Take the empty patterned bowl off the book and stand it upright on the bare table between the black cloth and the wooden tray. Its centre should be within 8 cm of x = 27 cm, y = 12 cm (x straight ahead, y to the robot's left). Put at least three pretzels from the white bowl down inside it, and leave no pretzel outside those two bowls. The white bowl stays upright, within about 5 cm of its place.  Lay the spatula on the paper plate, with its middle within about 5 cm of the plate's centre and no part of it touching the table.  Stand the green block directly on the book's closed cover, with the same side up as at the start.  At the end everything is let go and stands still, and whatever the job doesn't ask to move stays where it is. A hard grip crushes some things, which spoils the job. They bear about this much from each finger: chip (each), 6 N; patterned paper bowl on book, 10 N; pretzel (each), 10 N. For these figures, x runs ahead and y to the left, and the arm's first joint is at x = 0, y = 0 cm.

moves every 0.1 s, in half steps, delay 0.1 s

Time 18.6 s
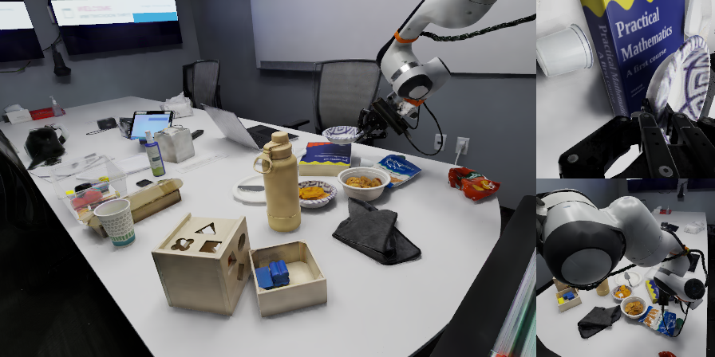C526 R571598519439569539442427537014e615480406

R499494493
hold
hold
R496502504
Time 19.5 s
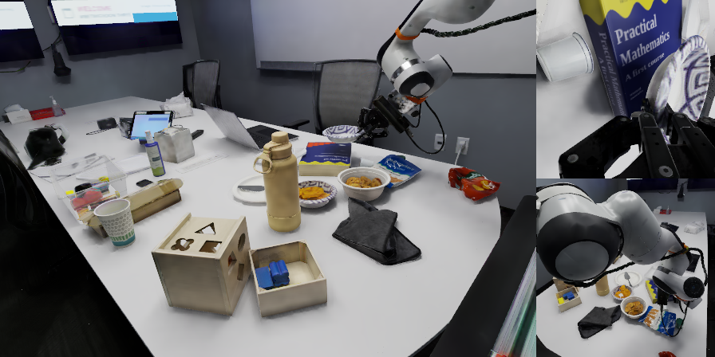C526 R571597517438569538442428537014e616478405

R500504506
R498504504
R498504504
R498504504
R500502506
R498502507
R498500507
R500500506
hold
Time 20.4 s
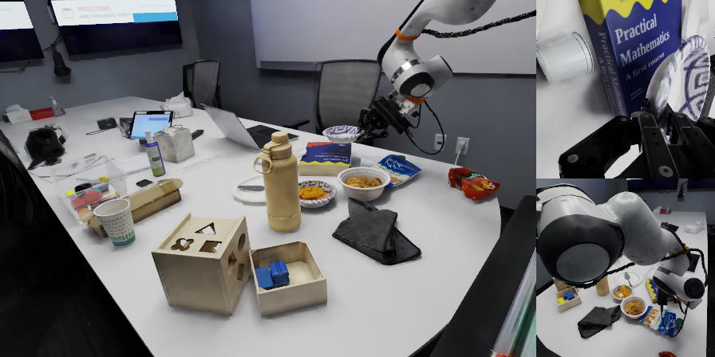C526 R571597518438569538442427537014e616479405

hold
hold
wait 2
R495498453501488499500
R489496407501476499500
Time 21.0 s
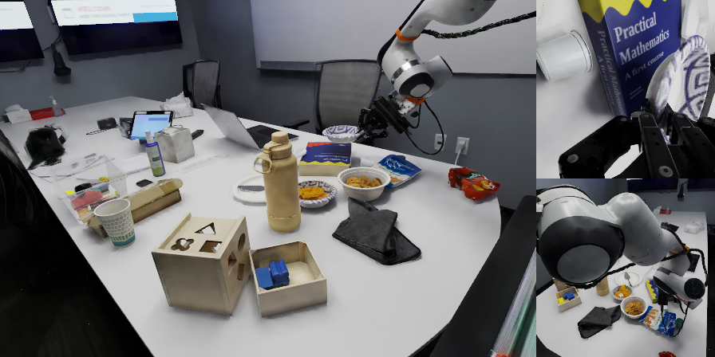C526 R571597518438568538442427537014e616479405

R488496363500468500500
R492488332499462499500
R494478317499462499500
R496470310497460497500
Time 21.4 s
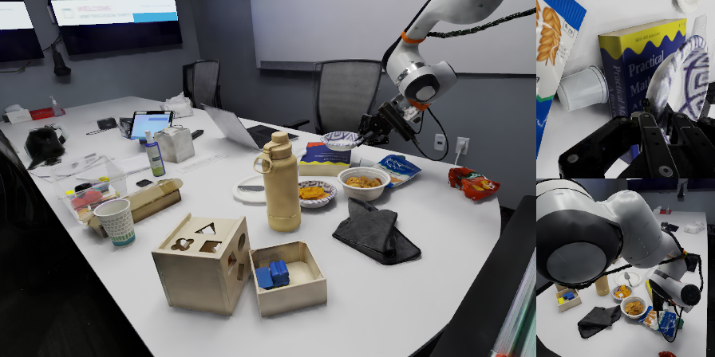C526 R568600505432567530439426527014e619475403

R495470306499460496500
R497472304497460494500
R495476303499458493500
R497478302499458493500
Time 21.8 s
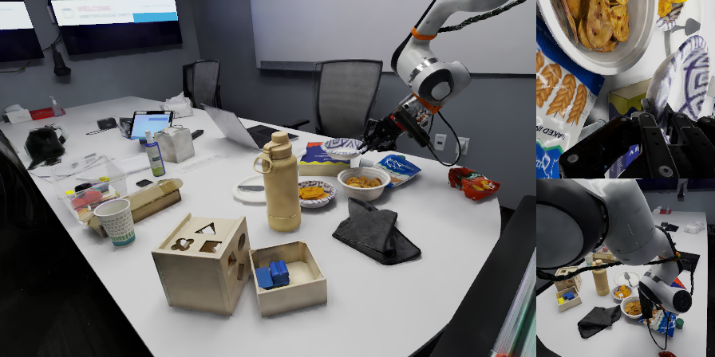C526 R565598482427566517436425515014e622466398

R498480303498456491500
R499482305498456491500
R499484307498456491500
R498486309499456493500
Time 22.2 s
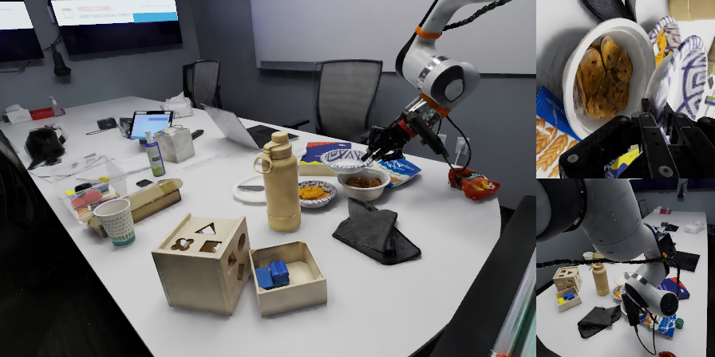C526 R561598458425566502434425501014e622458393

R496488310499456493500
R496490313500458492500
R497492314500460492500
R497492317500460492500
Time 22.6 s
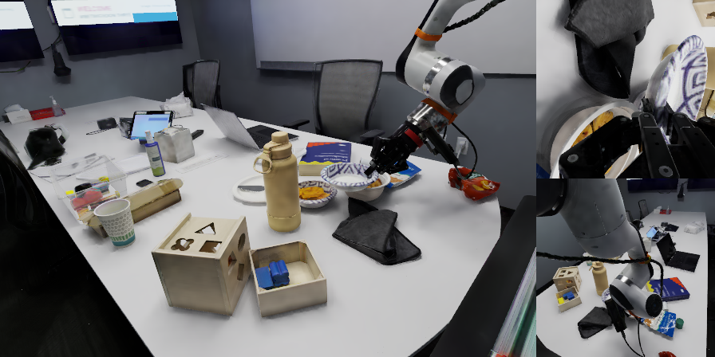C526 R557599435426566487435424488014e620453389

R496496318500460492500
R496498321502460490500
R494502323502460490500
R494506325503460489500
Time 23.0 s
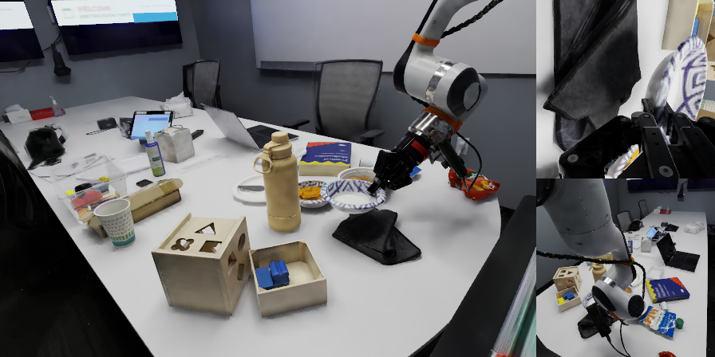C526 R553599411428564474440423478014e617450386

R495512330505460488500
R496514334506460486500
R496516337508460488500
R496518340508460488500
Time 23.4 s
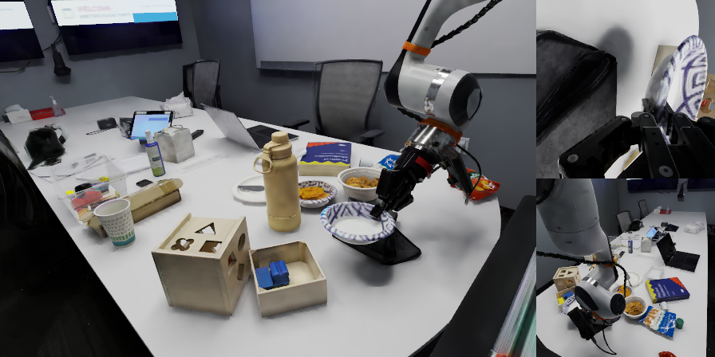C526 R547601387434563460446423467014e613448385

R496524343508460488500
R496532345508458488500
R503546374506468489500
R507560403505478490500
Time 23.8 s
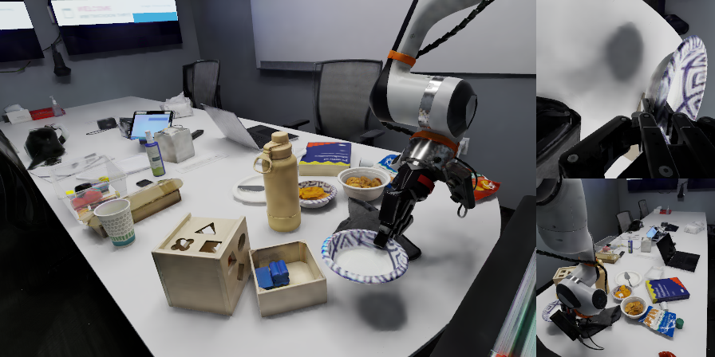C526 R543603365444565449453424455014e607449386

R516574443505488493500
R519584470505494493500
R518580490503498495500
R517574498503500495500
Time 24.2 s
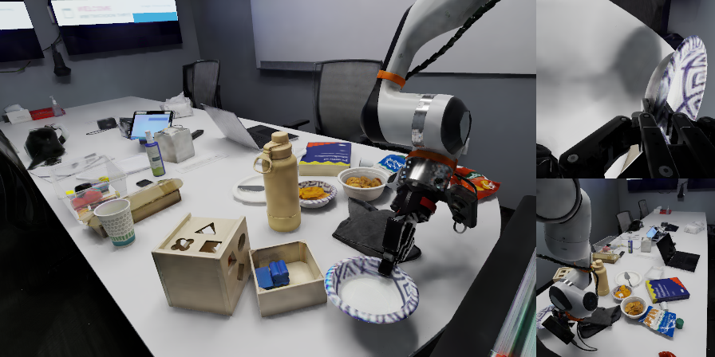C526 R542611356448566446455425451014e604457393

R517566498502500493500
R519558497503500492500
R520542498503498492500
R521530497505498490500
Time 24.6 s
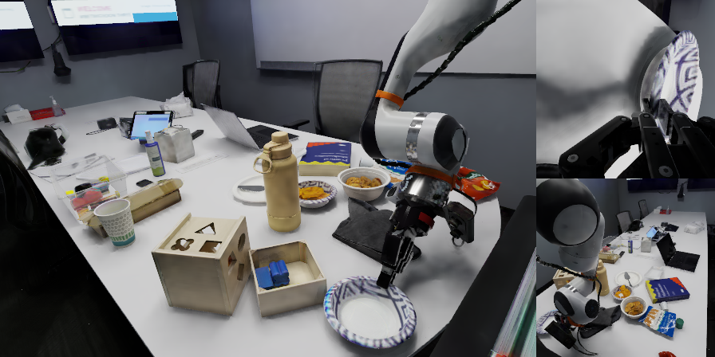C526 R542618356447565446456424453014e605466399

R523522498505496490500
R524516497505496490500
R522508494505496490515
R519502491505496490515
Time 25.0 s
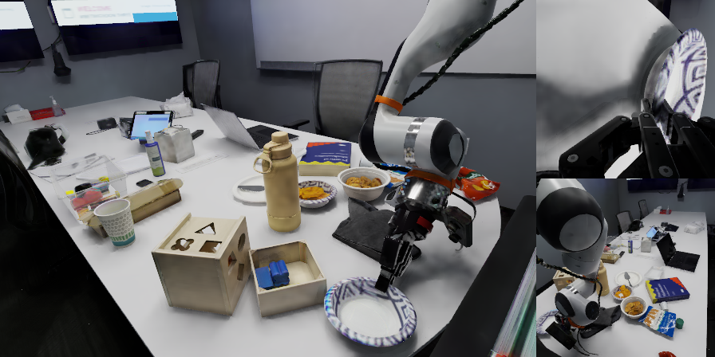C526 R541620356447565446455424453016e605468401

R518500490503496492511
R517498492505496493500
R519498494505496493500
R520498495505498493500
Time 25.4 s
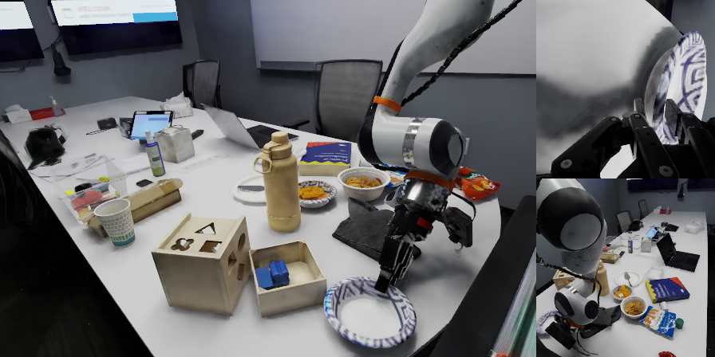C526 R541620355448566446455425452029e604468400

R517498495505498493500
R517498495505498493500
R516496494503496495500
R512494495
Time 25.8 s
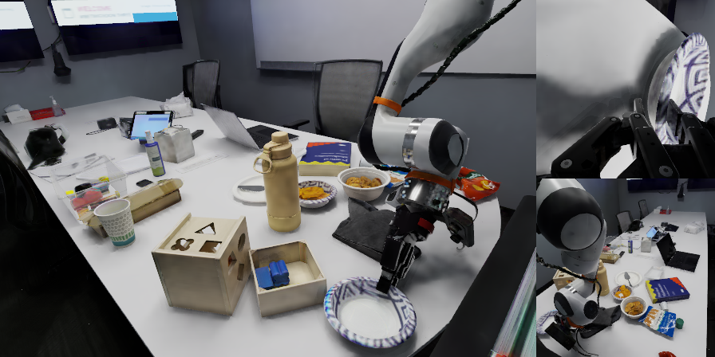C526 R542621355449567447454426451029e604468400

R509492498
R506492500
R503494503
hold
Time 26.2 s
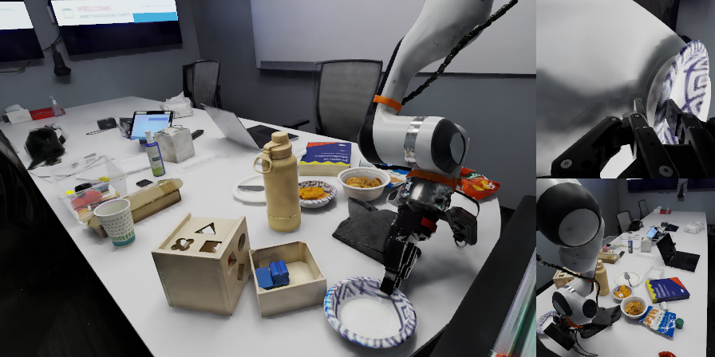C526 R544620354450568446454427450029e603467400

hold
hold
R496500498
R497500497
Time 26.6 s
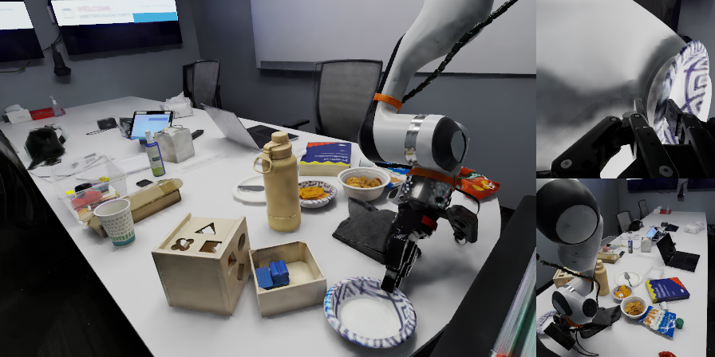C526 R544620355451569447454427449029e603466399

R497500497
R497500497
hold
hold
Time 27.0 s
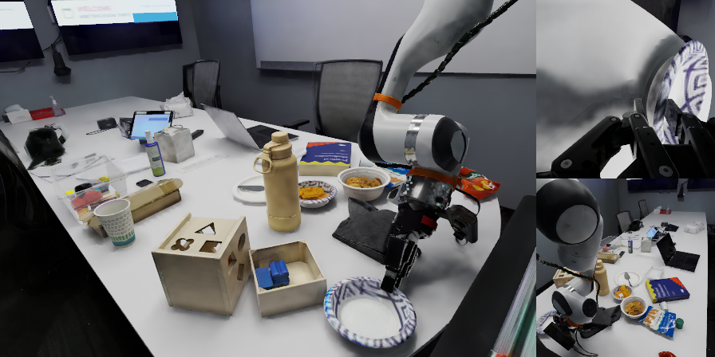C526 R544620355451569447453427450029e603465399

hold
R507490507
R515478516
R528460531
R543442545
R551412551
R555388553
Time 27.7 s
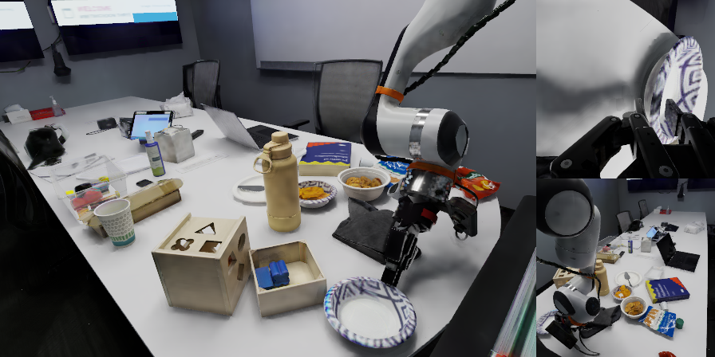C526 R545616358450568446454426451029e603460395

R562386578510486499526
R572392604520472498526
R577408637530458497523
R576422657536450498514
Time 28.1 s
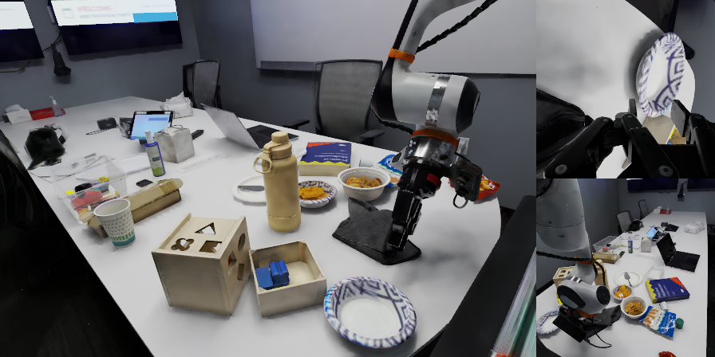C526 R552603369454570445459428444046e604445382

R573434671538446498505
R568444678538444501500
R565456681535444501500
R565464683535442501500
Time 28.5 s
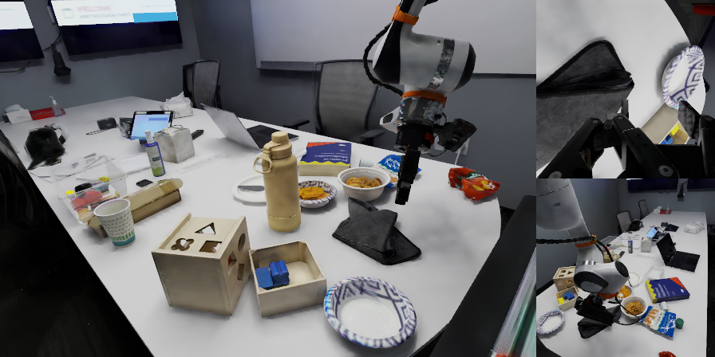C526 R563593393469581450475442422056e605438371

R566476685532442503500
R569486685531444505500
R571500687528446504500
R572516688527446503500
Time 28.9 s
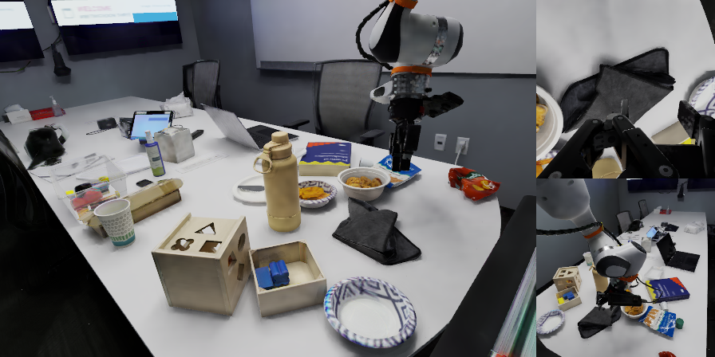C526 R572587419483590460497459409056e606438371

R573530690525444504500
R573538690525442504500
R576546693524444503500
R577552694525444501500
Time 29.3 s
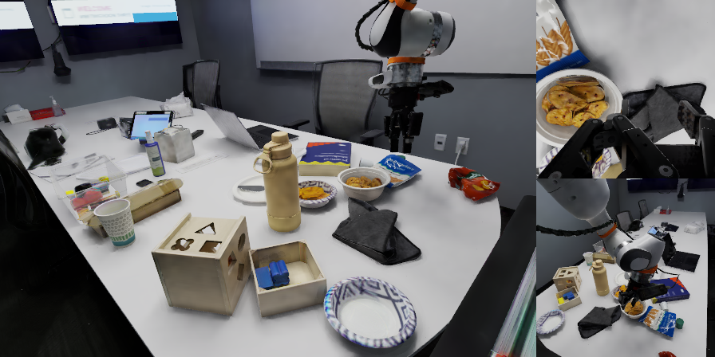C526 R582586444492595471521473406056e608443378

R580558697527446503500
R580564700528448502500
R583568700527448503500
R585572700527450503500
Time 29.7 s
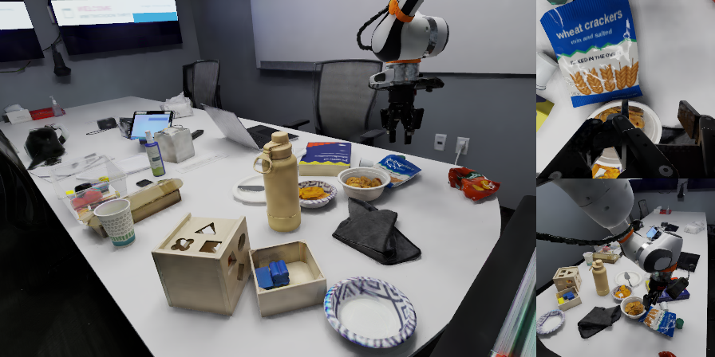C526 R591589469498598483544485411056e610451388

R581570686525454504500
R577570673524458503500
R563564639518466502500
R552556612514474501500
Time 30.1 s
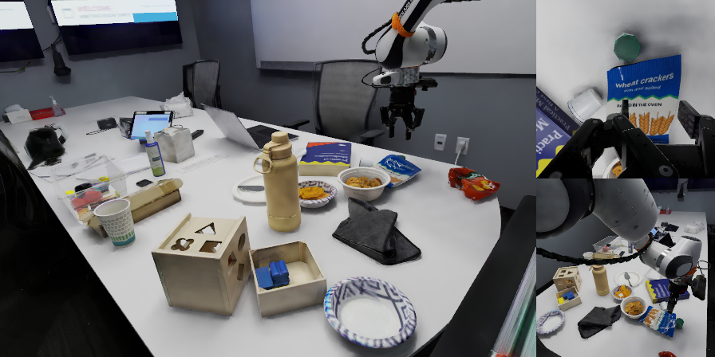C526 R600594492500600494561495421056e614463397

R537546577511482501500
R527538551508486500500
R524532532506490500500
R521528524503492500500
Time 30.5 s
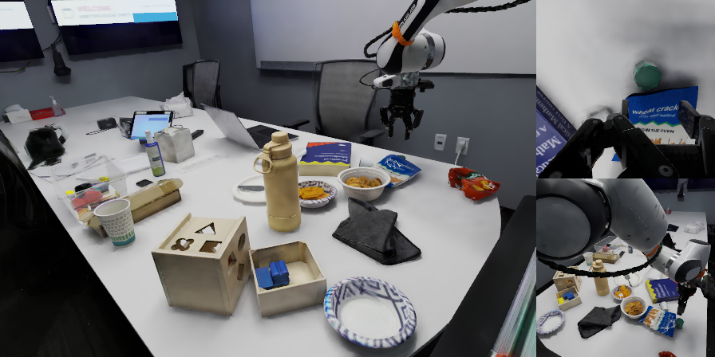C526 R603597501500600498566499425056e615470401

R522528521503492500500
R520528520503492500500
R519528515
R516522512
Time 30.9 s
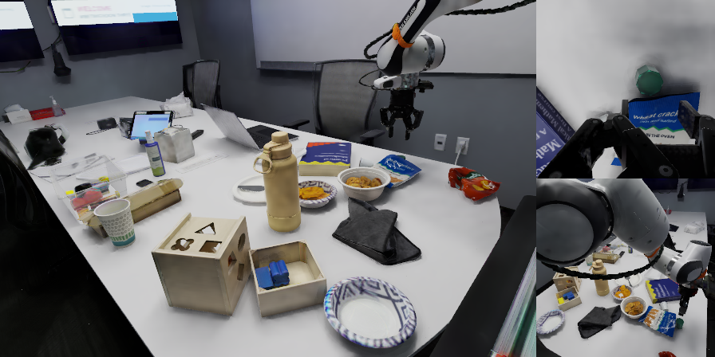C526 R604598503500600499568499426056e615471402

R509512508
R501502504
R496494501
R493492498
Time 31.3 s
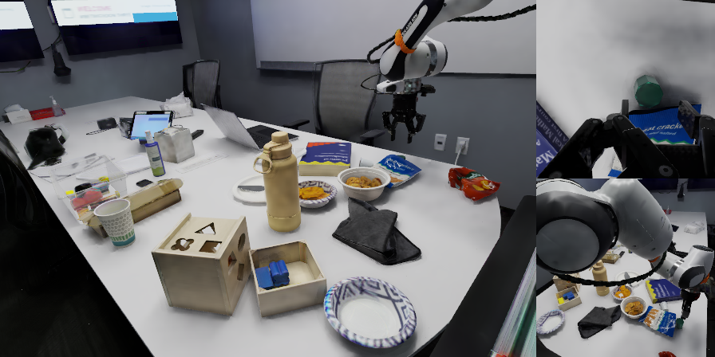C526 R607601504500600500568500427056e617474403

R495492497
R497494494
R500496494
R502496493
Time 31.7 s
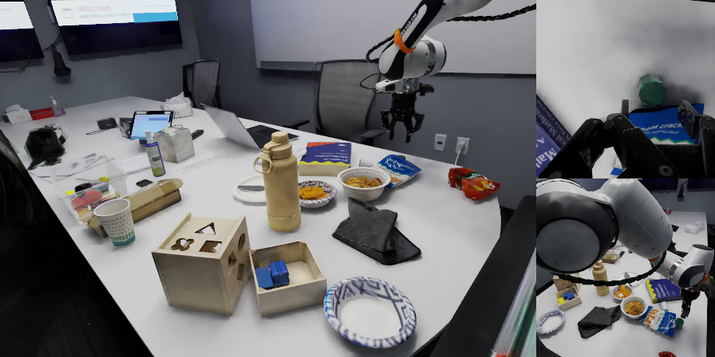C526 R606601505500600500569500427056e616474403

R502496493
R502496493
R502496493
R504528486499522499500
R504562478499544499500
R504586478499550499500
R501602483500548500500
R496600493500532500500
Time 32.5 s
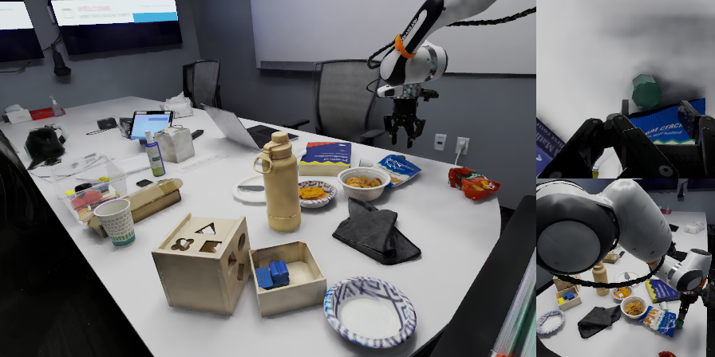C526 R607607502501600499556499417056e616476404

R493592501501520501500
R494564508501512501500
R495538515501510501500
R498538510500508500460
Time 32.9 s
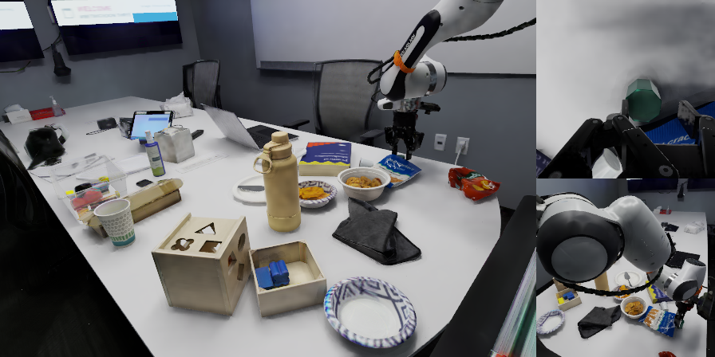C526 R607615500501600499549499413056e616480406

R498538507500508500460
R500538506500506500460
R501542501499506501460
R503544497497506500466
